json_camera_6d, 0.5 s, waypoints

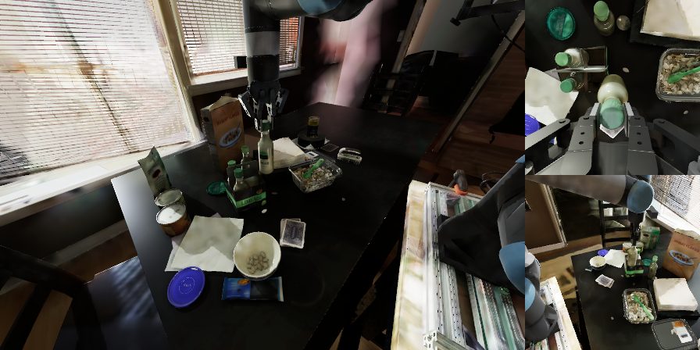R 8 -142 475, 4 81 59, 91 -28 32, 25. Camera 463, -4 -80 -59
{"arm": {"position": [0.008, -0.142, 0.475], "rotation": [-0.423, -0.516, 0.745, 0.905, -0.279, 0.320], "gripper": 0.025}}

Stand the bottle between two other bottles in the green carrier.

{"arm": {"position": [-0.029, -0.129, 0.462], "rotation": [-0.424, -0.520, 0.742, 0.905, -0.278, 0.322], "gripper": 0.000}}
